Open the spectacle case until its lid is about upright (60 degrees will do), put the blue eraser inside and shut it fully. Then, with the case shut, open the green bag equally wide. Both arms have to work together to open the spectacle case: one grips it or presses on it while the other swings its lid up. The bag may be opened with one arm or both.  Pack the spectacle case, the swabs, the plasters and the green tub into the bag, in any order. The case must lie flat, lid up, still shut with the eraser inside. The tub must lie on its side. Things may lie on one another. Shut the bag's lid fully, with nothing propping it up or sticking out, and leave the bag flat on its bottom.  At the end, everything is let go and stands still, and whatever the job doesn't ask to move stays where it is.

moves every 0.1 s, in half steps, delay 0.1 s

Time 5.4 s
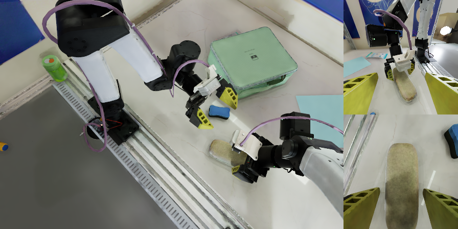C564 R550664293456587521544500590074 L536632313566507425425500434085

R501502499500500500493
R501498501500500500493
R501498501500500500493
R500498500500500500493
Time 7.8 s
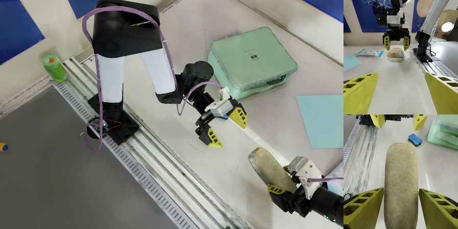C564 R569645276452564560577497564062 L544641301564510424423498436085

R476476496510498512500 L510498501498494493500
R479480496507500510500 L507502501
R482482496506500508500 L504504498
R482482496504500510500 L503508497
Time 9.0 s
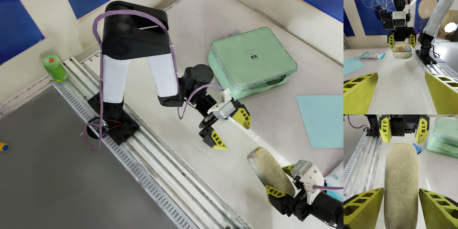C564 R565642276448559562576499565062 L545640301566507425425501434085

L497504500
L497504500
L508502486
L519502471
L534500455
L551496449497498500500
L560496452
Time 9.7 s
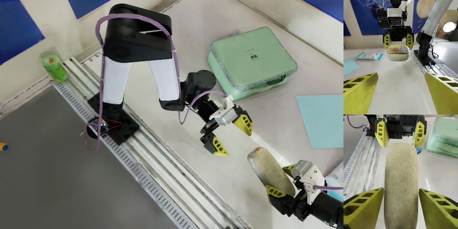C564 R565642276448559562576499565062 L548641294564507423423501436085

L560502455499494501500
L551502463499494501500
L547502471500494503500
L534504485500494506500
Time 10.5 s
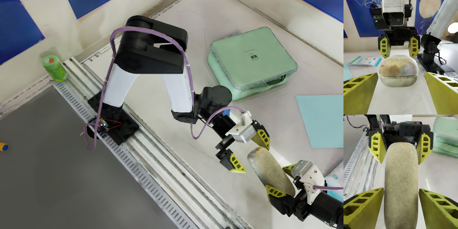C564 R565642276448559562576499565062 L556641286565506424424501435085

L510504501500498503495
L508502500500498503493
L506502500500500503493
L503500500500500500493
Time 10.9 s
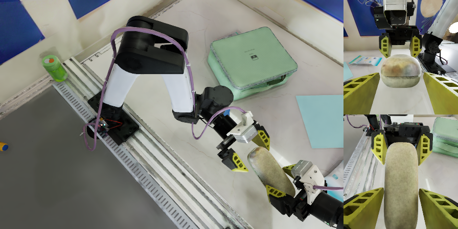C564 R565642276448559562576499565062 L557641286566507425425500434075

L501500499500500500493
L500500500500500500493
L500498500500500500493
L500498500500500500493
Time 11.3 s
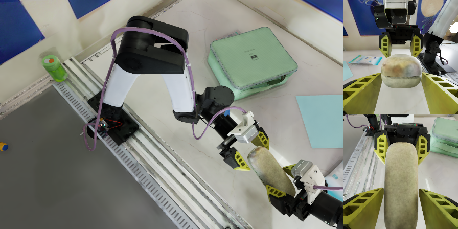C564 R566641276448559562576498565062 L557641286566507425425499434065

L500498500500500500493
L500498500501500499493
L499498499501500499493
L499498499501500499495
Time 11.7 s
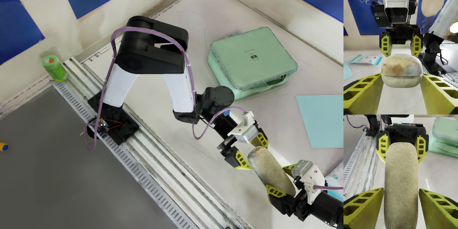C564 R566641276448559562576498565062 L558642286566508425425499434060

L499498499501500499495
L499498499501500499506
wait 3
R500500500499500501500 L499500501505504491500
R500500500496498504500 L500502503512510484500
R503498500493496507500 L500506506521514475500
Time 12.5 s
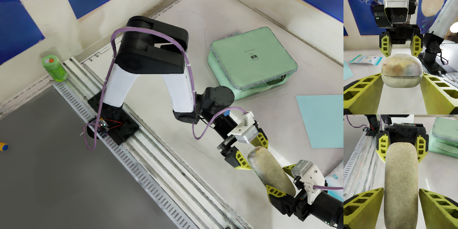C564 R566641276448559562576498565062 L558642286566508425425501434060

R501498499489494512500 L500510506527520468500
R498498496485494519500 L496514504533528462500
R494500492482494522500 L494516503537532455500
R491500492481494523500 L492518503540536452500
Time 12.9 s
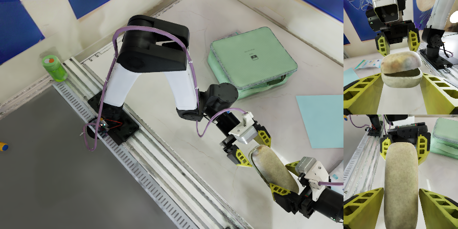C564 R568640277444559558573501569062 L560642288563509422423520440060

R490498490479494525500 L492518503543538449500
R488498489478494526500 L492516503543538449500
R488498489478494526500 L492516503541540448500
R487498488478494526500 L489514500538538451500
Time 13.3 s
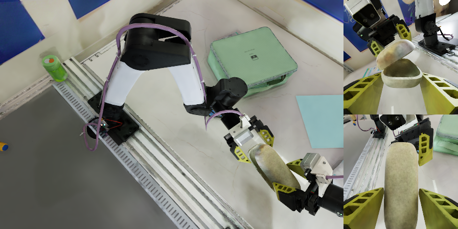C564 R569640277438559552569510571062 L561644291555513417423547457060

R487498488477494525500 L490512499537538452500
R486496489479496525500 L489510497531536458500
R484496490481496523500 L486506498527534463500
R484496490485498519500 L483504495516528474500
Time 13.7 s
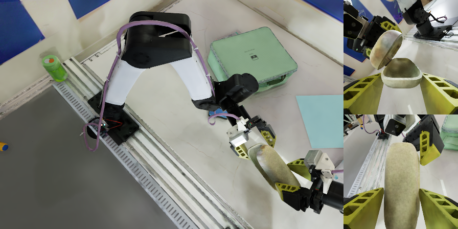C564 R569640277433558546566519573062 L563646292548519414430567475060

R483496492488500516500 L480500492508522483500
R484496493492500514500 L480498492501518490500
R486496495493500513500 L480496492498516496500
R487496496493502513500 L480496492497516497500
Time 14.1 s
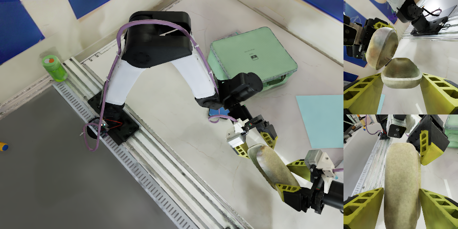C564 R569640276431558544565522573062 L563647292546521414433572482060

R487496496495502511500 L480496492496514499500
R490496499495502509500 L481494493496512499500
R493498499497502506500 L486496495496510499500
R496500502 L487496496496508499500
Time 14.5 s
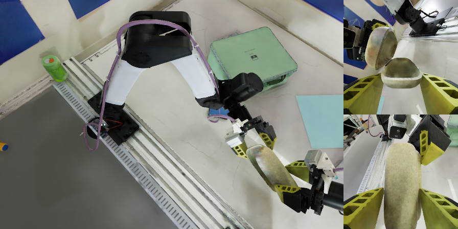C564 R568639275429556542564527572062 L562647292543520412433573484060

L490496499497506500500
R502502504 L491498497
R503504503 L494498497
R503504503 L494500497
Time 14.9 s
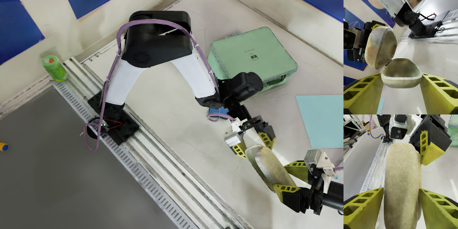C564 R567638275428555542564528571062 L561646292542519411433573484060

R503504503 L496500496
R503504503 L496500496
R504504501 L496500496
R503504503 L496500496
R501504501 L497500497
R501504501 L497500497
R504504501 L497500497
R504504501 L497500497
R503504503
R503504503
R504504501
R504502501
R504502501
R504502501 L499500499499502499525
R504502501 L499500499499502499525
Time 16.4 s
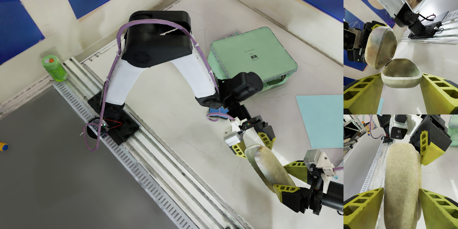C564 R568639276429556543565527571062 L560646291540518410433572485070

L504502501500498500515
R496496496 L509502503
R496496496 L510500504
R496496496 L509500503
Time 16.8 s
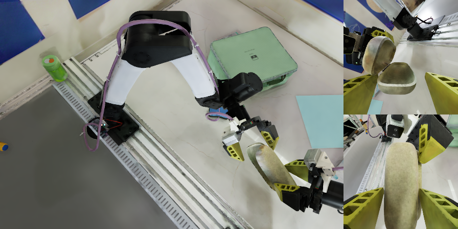C564 R568639276429556544565526572062 L560646291539518410432572485084

R496496496 L509500503
R496496496 L509500503
R496498496 L499496521
R496498496 L493492540
R496498496 L476484574503494500500
R496498496 L460476603503494503500
R496496496 L451470586517478519500
R496496496 L447474549531466535500
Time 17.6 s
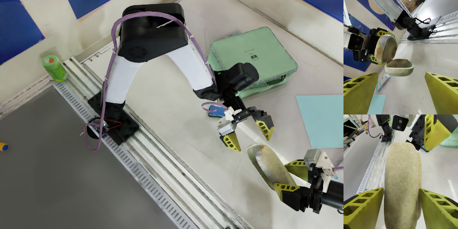C564 R568639276429556544565526572062 L557642303542518411435574484084

R496496496 L424514522544460550500
R496496496 L413560525555452561500
R496496496 L408608548564448569509
R497498497 L410626566571448570509
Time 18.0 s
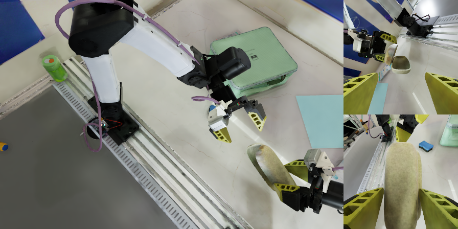C564 R568639276429556543565527571062 L546638301550540423426566487088

L419618583578454566505
L423604592584460563500
L436582602586466560500
L452554609589472554500
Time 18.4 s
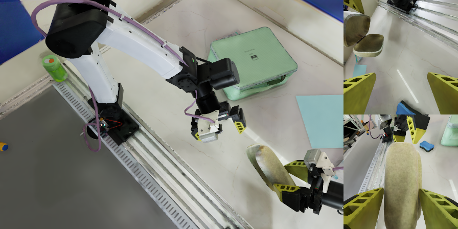C564 R567639276429555543564528571062 L536652309543577453411546494093

L472526614592480549500
L476524615595484551500
L480522616598488554500
L485514618599492553500
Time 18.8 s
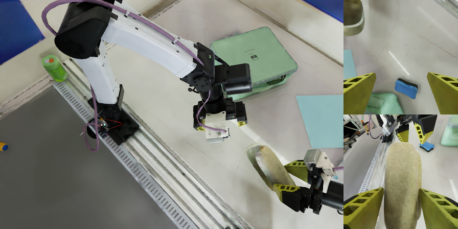C564 R567639276429555543564528571062 L540653317533593483406534503093

L487508615596496550500
L486506611593500547500
L471508600582502542500
L460510592572504538500
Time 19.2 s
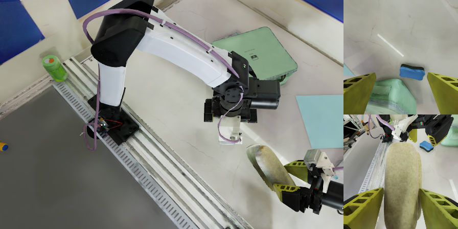C564 R567639276429555543564528571062 L546655325519597516402517512093

L454500578556502531500
L461490565542502523500
L469484553532502519500
L473484546526500516500
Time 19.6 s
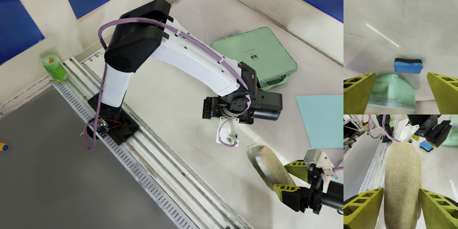C564 R567639276429555543564528571062 L544657329513595529402509515093

L471484542524500515500
L471486542523500516500
L471490539522500515500
L475492532517500514500
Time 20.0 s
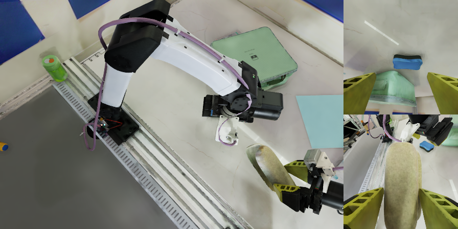C564 R568639276429555543564528571062 L543656331512593534402507516093

L478496523513500512500
L483498515509500508500
L490498507
L494500503
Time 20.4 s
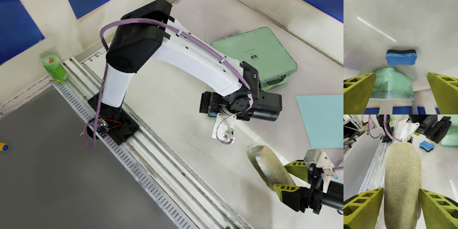C564 R568639276429555543564528571062 L541655334507592539401501517093

hold
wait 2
L503514503
L504528504
L506540506
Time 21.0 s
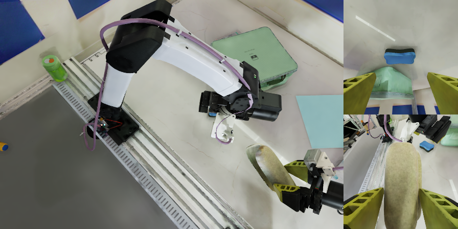C564 R568639276429555543564528571062 L541655334507592540401500517093

L507552507
L507556504
L509554503
L511548500497500494500
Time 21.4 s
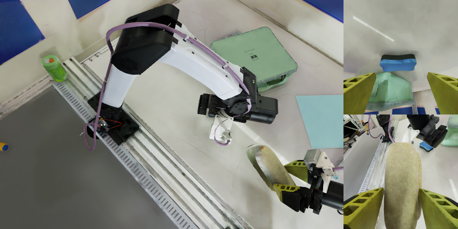C564 R568639276429555543564528571062 L540662335505591540401498517093

L511542500497500494500
L511530500497500494500
L510522501497500494500
L507516501497498494495
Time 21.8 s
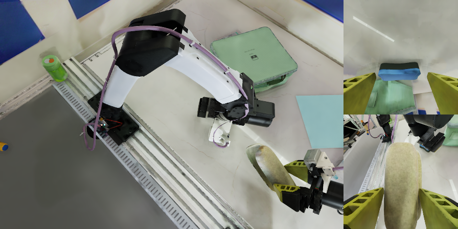C564 R568639276429555543564528571062 L541666334506591540401499517093

L504514501497498494495
L501514501497498497493
L501514501497498497493
L503510500497498497493
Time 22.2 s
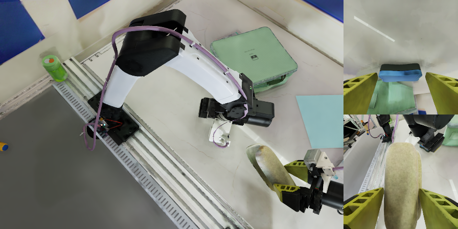C564 R568639276429555543564528571062 L541666335506591540401499517083

L503508500497500497493
L501506499499500499493
L500504497497500500493
L501502496497500500493
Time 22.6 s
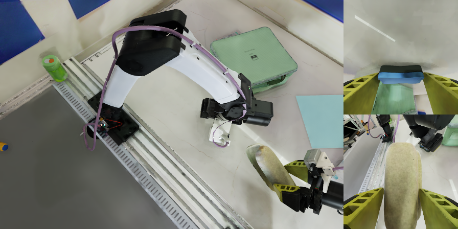C564 R568639276429555543564528571062 L542667335507591540401501516073

L500502497499500501493
L500502497499500501493
L499500499499500501495
L499500499499500501495
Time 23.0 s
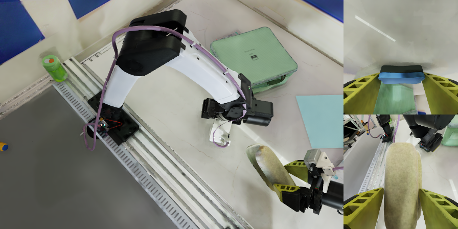C564 R568639276429555543564528571062 L542667335508591540401501516070

L499500499499500501506
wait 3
L499478499
L500458497
L489426471500510500500
L482396444504520498500
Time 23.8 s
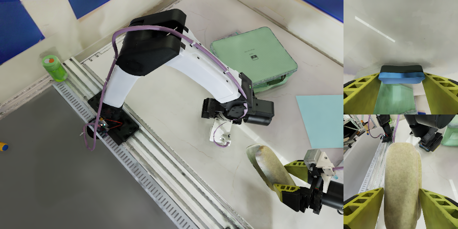C564 R568639276429555543564528571062 L542666335506592539401500516070

L458388402506538497500
L444384367507552493500
R492500506493498507500 L423402358508560491500
R485500513488496513500 L405426368513564493500
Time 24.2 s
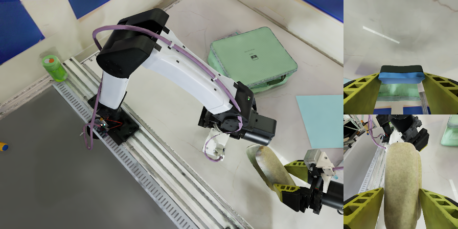C564 R568639276429555543564527571062 L536653313517592535409502541070

R468502528472494523500 L387452387515568493500
R451504537458494532500 L383464400518570490500
R435506548443496540500 L413484431515566487500
R428508556433500544500 L448502456511560483500
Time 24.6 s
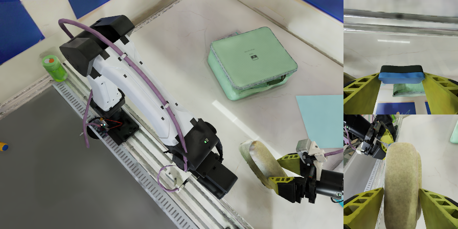C564 R562640282421554529556543571062 L516651292529591529432498573070

R417512564425504544500 L501512496507538481500
R413516569419508544500 L541510512502522480500
R400522570419510542500 L550492506497512477500
R394528571418512540500 L542482502497506477500
